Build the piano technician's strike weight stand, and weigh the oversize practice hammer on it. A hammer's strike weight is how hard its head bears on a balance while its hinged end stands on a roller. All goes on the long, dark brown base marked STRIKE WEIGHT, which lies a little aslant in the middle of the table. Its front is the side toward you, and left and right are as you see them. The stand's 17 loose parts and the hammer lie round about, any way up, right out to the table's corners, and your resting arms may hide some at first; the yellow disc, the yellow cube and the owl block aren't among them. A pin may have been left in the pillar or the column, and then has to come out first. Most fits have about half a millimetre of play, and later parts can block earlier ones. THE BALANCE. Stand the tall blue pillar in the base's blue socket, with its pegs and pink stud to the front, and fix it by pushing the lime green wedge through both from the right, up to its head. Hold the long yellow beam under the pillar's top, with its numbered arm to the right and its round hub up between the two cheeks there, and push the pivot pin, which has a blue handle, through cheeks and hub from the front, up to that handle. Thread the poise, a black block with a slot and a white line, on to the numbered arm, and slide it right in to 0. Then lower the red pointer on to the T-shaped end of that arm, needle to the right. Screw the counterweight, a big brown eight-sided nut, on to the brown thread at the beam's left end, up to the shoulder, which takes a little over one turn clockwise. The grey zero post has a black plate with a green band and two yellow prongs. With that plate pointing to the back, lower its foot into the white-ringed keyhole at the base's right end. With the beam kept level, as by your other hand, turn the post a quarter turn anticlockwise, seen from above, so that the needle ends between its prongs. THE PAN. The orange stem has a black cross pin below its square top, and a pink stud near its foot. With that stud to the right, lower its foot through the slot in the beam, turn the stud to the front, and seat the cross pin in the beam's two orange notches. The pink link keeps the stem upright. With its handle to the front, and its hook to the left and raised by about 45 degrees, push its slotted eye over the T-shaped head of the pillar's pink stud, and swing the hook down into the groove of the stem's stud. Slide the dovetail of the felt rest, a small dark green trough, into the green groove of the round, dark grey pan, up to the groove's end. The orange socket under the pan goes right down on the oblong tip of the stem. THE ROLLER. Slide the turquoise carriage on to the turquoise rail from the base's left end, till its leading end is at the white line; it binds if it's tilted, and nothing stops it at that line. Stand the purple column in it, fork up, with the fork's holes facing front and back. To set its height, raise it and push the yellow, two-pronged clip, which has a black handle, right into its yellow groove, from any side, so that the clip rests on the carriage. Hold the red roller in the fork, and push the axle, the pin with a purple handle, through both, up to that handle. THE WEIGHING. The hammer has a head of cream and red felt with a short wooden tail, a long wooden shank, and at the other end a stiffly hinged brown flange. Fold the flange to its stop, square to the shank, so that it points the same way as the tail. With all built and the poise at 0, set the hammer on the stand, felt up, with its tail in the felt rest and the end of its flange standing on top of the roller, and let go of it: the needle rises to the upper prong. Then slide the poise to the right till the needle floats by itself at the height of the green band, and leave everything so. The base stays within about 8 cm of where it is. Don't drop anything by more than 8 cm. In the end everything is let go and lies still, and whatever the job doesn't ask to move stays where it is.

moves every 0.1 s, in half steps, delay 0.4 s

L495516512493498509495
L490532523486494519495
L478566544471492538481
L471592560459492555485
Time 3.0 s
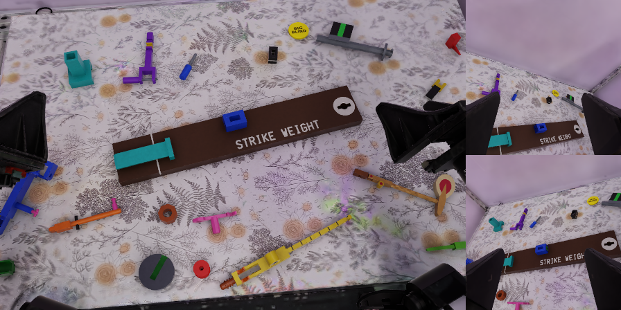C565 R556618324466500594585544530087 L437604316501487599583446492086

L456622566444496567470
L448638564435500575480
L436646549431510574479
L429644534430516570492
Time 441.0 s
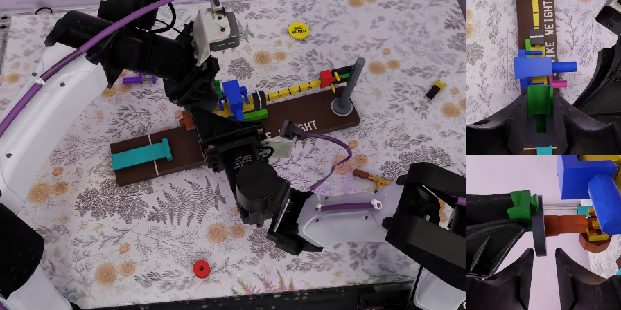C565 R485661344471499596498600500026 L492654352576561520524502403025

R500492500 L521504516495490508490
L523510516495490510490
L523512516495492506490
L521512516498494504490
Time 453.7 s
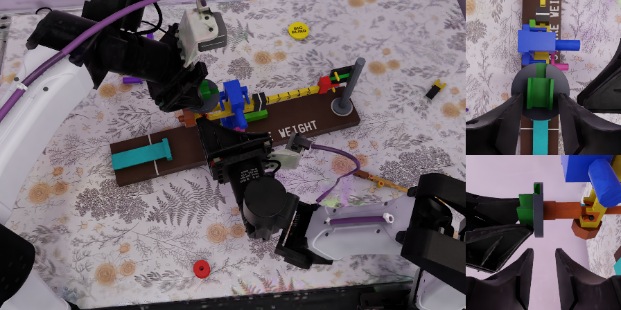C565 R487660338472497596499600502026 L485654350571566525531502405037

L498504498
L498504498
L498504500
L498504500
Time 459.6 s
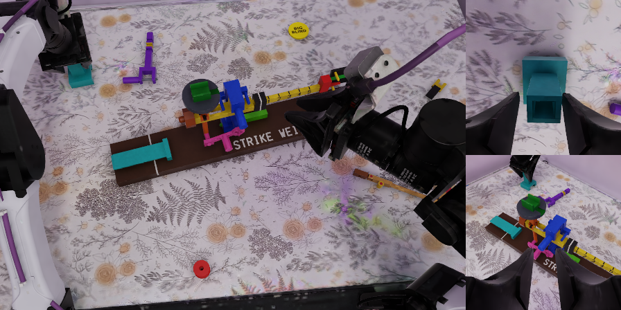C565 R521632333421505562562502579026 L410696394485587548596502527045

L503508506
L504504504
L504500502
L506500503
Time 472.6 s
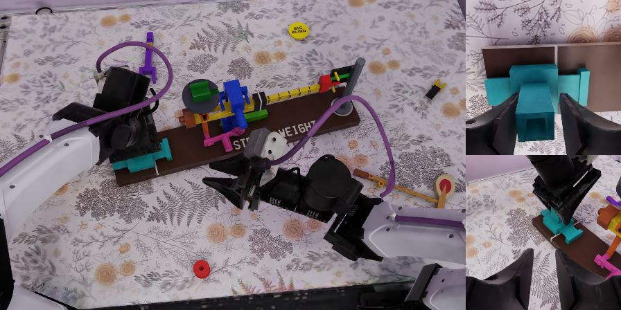C565 R489663321406497533533502594026 L452694342491587549596495527040

hold
hold
L497496494497500508520
L493492489495500514520
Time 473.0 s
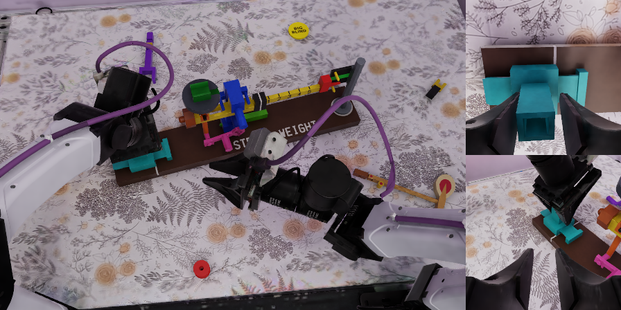C565 R489663321406497533533502594026 L452694343490586549596494529040

L496476480495500514515
L492464471497498512500
L491454463497496508500
L491440461499496506500
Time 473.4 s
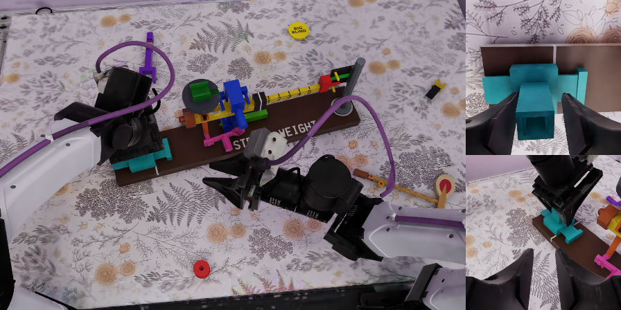C565 R489663321406497533533502594026 L452693342490587549596495529051

L493436469
L492442475
L488466479
L485482483
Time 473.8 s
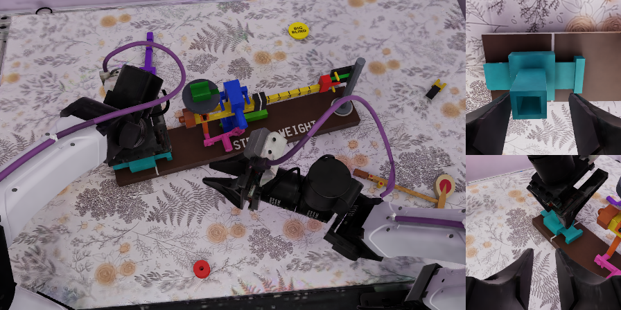C565 R489663321406497533533502594026 L454690339486588546596500528059

L485488489
L489488493
L488486495
L490486497
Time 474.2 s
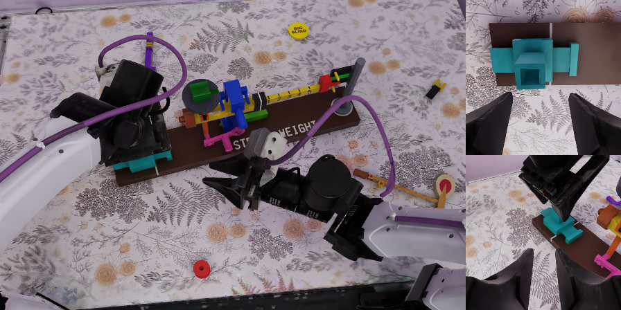C565 R489663321406497533533502594026 L454684336486587547596500529059

L490486497
L492492497
L494498497
L496504500
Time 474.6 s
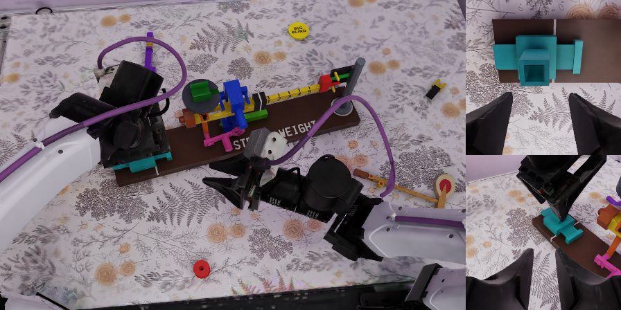C565 R489663321406497533533502594026 L454683336485587546596501529059

L498506498
L498506498
L498506498
L498506498
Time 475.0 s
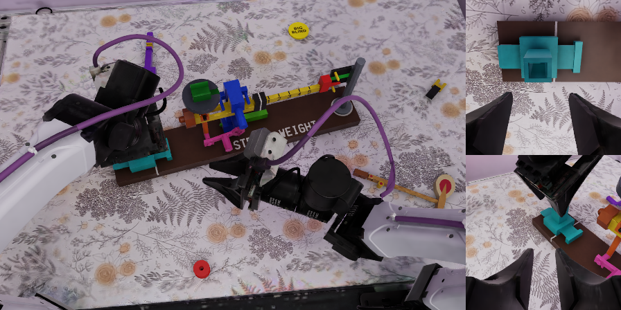C565 R489663321406497533533502594026 L453681336485586548595500530059

L500506498
L500506498
L500506498
L498506498
L501488488
L504472480
L506448476
L510422481
L510386499506502495500
L505366508508502495500
L500350528510506497484
L496344544510510497484
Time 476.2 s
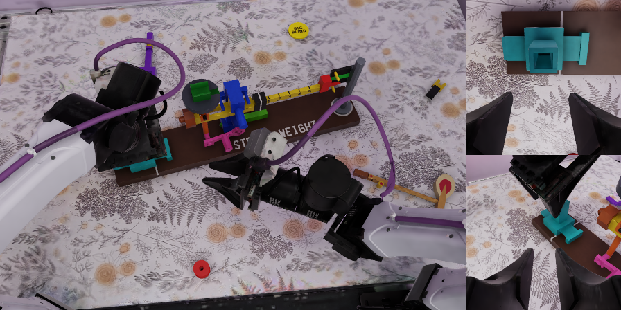C565 R489663321406497533533502594026 L453680332483588545596503529059

L493386584510518501478
L492436616508522505489
L495504630505524506491
L502538635507526507500
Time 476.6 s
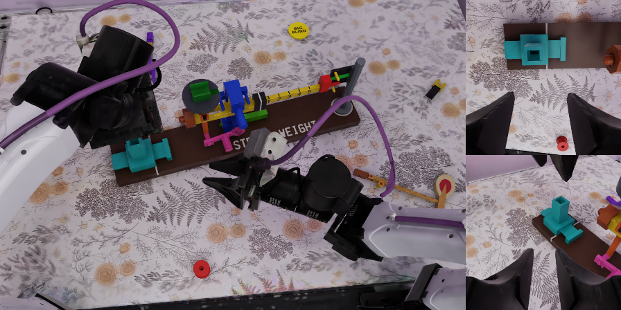C565 R489663321406497533533502594026 L455658337487584553596497527050

L507552633514524503500
L510548637520522500500
L510552637524520498500
L508562635524518498500
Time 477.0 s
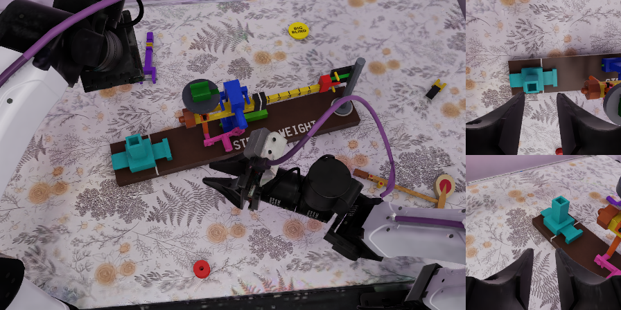C565 R489663321406497533533502594026 L452649353488581558598498522033

L505576627522516498500
L504590619520516498500
L502602611518514500500
L501608606520514500500
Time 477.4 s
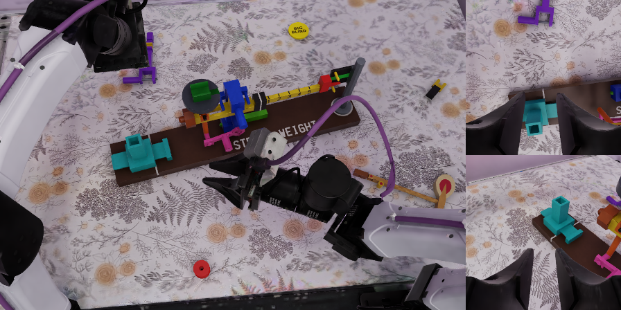C565 R489663321406497533533502594026 L451659370490579561599501515033

L502610598520512498500
L500610590518510498500
L503594583518510496500
L505580577516508495500
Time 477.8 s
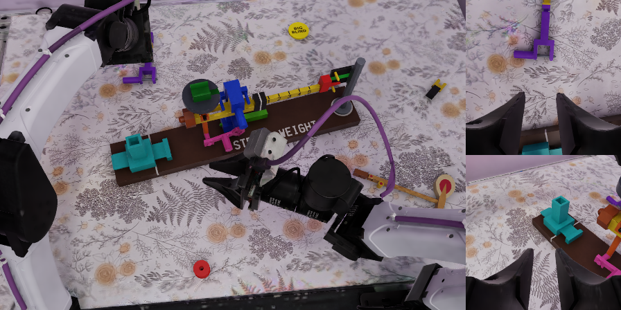C565 R489663321406497533533502594026 L449674384491576565599502511033

L508556565514508495500
L509536559512506495500
L508512547512506495500
L508490543514504495500
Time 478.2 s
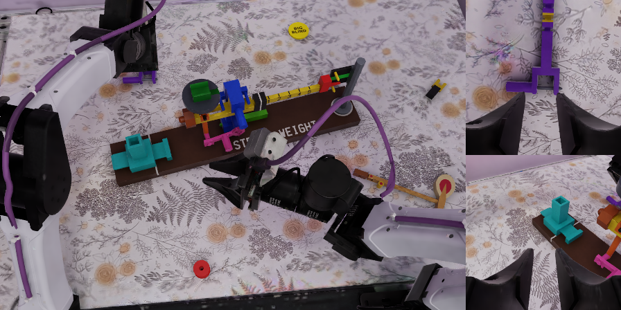C565 R489663321406497533533502594026 L448693394492574567600503508033

L507488535512504495500
L509488531510504495500
L509488531510504495500
L507488531510504495500
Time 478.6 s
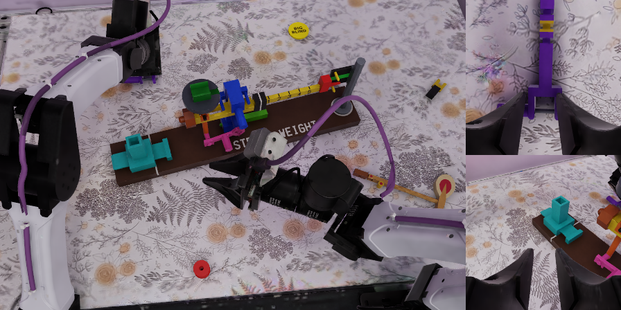C565 R489663321406497533533502594026 L448701398493573568600504507033

L506488527510504495500
L505490516506504497500
L503492510
L504496504
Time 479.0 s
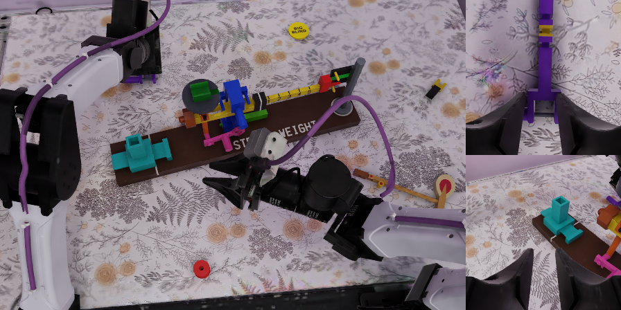C565 R489663321406497533533502594026 L448700399493572569600503507033

hold
L500504496
L500504496
L500504496
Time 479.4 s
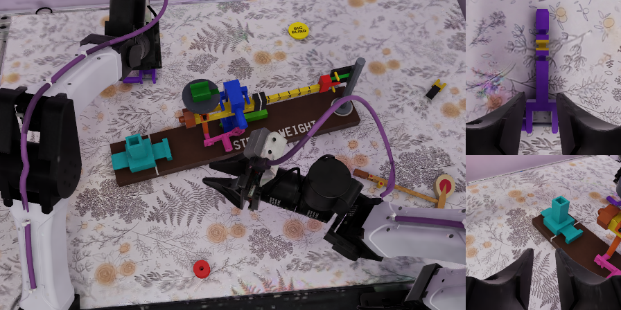C565 R489663321406497533533502594026 L449699402496570572600501505033

L500504496
L500504496
L500504496
L500504496
L500504496
L499512506
L499518516
L498520520
L498518520
L497510516
L496504518
L495502516
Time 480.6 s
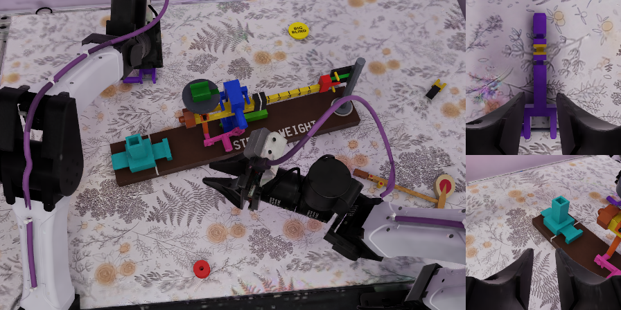C565 R489663321406497533533502594026 L449701404496570571600501505033

L495504512
L493506509
L495506510
L495504512
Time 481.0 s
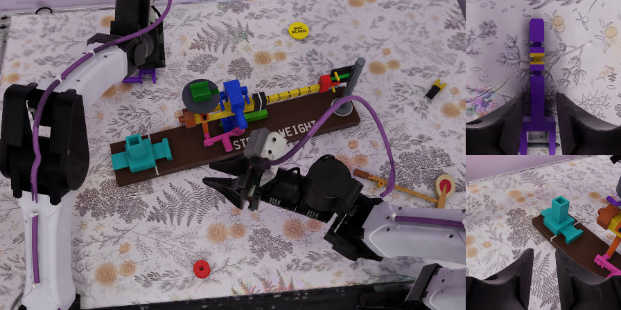C565 R489663321406497533533502594026 L449704406496570571600501505033

L495502508
L494502501
L494502499
L494502497
